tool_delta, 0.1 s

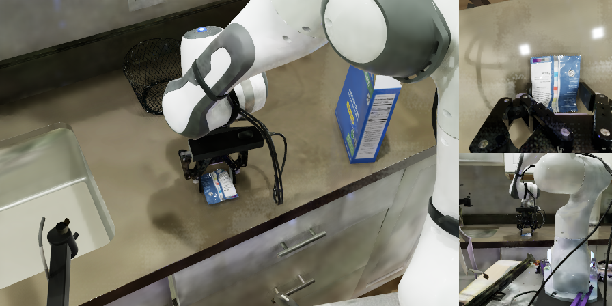R -27 817 653, 6 98 -19, -96 0 -29, 69. Camera 824, 0 74 67, 100 0 0

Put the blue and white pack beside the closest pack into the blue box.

R503499502500500499496
